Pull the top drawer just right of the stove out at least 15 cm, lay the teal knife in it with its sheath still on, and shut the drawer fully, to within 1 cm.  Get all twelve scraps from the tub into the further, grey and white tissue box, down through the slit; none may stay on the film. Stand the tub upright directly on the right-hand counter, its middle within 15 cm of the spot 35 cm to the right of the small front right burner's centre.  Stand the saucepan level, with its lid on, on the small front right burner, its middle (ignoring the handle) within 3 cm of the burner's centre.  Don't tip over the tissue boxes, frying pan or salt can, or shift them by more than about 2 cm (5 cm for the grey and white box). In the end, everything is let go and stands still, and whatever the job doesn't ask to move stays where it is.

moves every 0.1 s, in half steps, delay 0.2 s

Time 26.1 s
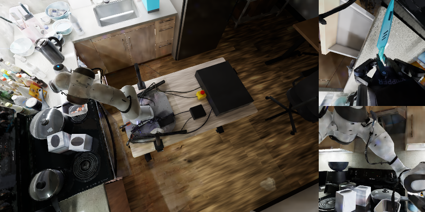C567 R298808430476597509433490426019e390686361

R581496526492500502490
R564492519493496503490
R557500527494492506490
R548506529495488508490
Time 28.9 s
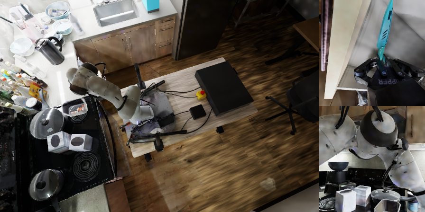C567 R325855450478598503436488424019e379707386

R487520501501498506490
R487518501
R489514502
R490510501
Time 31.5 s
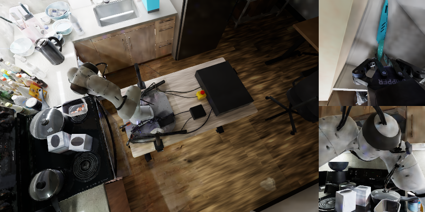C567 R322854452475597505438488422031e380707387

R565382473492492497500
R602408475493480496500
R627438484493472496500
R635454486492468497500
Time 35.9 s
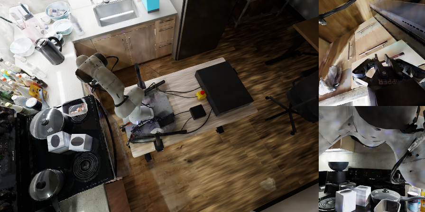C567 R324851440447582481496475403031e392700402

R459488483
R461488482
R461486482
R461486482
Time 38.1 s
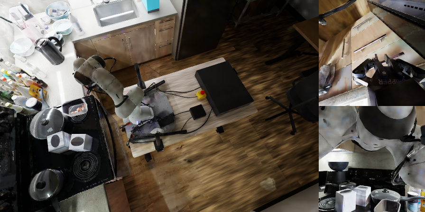C567 R315851436445581480496473404030e389702399

R564348456516486468500
R559382452513490473500
R560384443514490471500
R569390444514490466500
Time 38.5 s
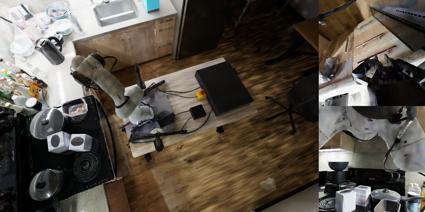C567 R316835437453586481498478403030e394692393

R572380446517488463500
R571366445519488462500
R568358442518488464500
R571360434517488463500
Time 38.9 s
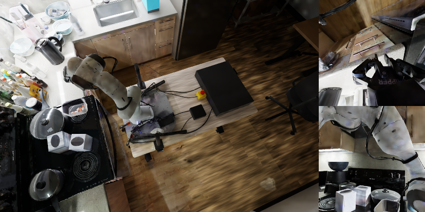C567 R318818430468594487501486401030e401679380

R571366429516488460500
R569382418515488458500
R562394407516488456500
R549424408515488458500
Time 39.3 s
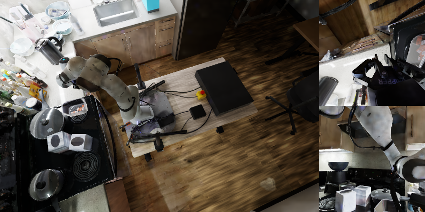C567 R320795420486599496507497400030e415669371

R537448417514490459500
R529466426513492461500
R521484430512492463500
R514494433514492464500
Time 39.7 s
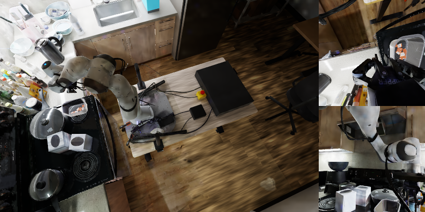C567 R323782403504600502513502401030e423665367

R509502434514492464500
R509510463512496470500
R507512464514496471500
R506510461513494468500
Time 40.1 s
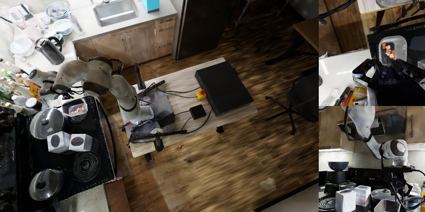C567 R323778390516598506516504401030e421666364

R505506448514494466500
R503506466513494473500
R499508461513494473500
R500506460512494470500
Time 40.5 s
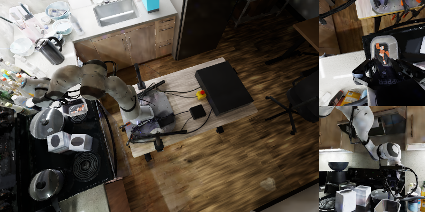C567 R322778377528595511520506402030e415669360

R499504454513494468500
R498506466513494473500
R497508472512496474500
R499508483511496476500
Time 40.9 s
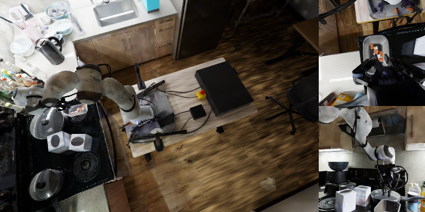C567 R321777366537591516523508403030e408672355

R500506488510498478500
R500506493507498481500
R502506497508498484500
R504506500508498484500
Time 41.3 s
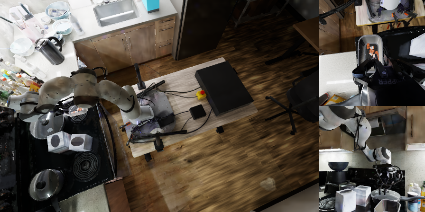C567 R319777359544587520526509404030e402676352

R505504503507498485500
R507504504505500484500
R506504506505500484500
R506506506504500486500
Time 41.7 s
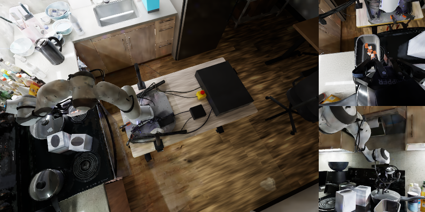C567 R318777355547585522528510404030e399679349

R507506512505500489500
R507508514504500490500
R511506519504500490500
R512506522504500490500
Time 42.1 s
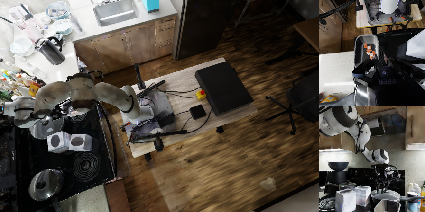C567 R318777353549584524528510405030e397681348

R512506522504502490500
R512506522504502490500
R508506521503500492500
R504506519
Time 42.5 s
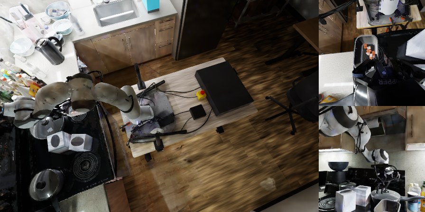C567 R318777353550583524528510405030e397681348

R500502514
R500498507
hold
hold
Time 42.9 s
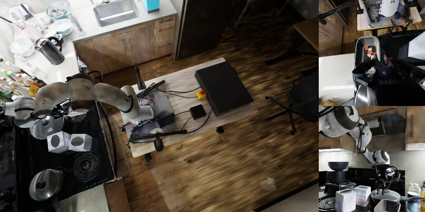C567 R319778355553581525527511405030e395682348

hold
hold
hold
hold
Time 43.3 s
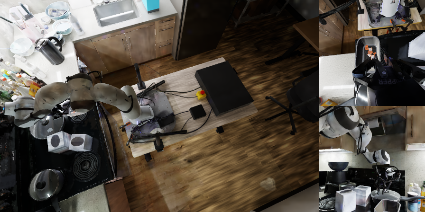C567 R319778356553581525528511405030e395683348

R504528505500508500506
R506552509500516500506
R507566512499520502500
R511574512499518502500
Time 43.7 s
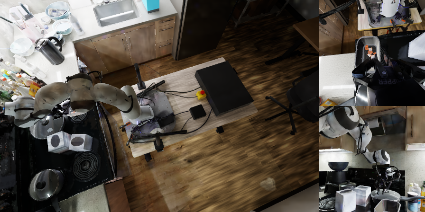C567 R319778356553581525528511405034e395683348

R515568507498516503500
R518556502498514503500
R515540495498512506500
R513532494498510506500
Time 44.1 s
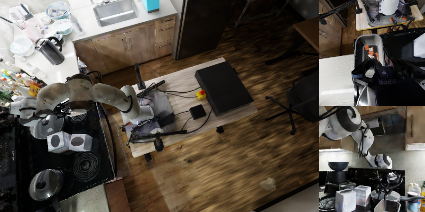C567 R320787359555580523525511404036e392685349

R513528494498510506500
R516526494498510506500
R518526495498510506500
R519526496497508505500
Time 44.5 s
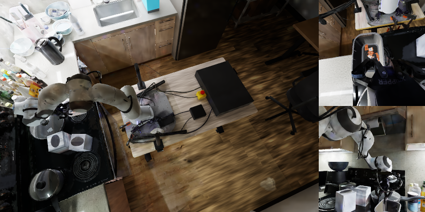C567 R321790360556580523524511403036e392685349

R519526496497508505500
R518520495497508505500
R513514494497508505500
R512508493498508506500
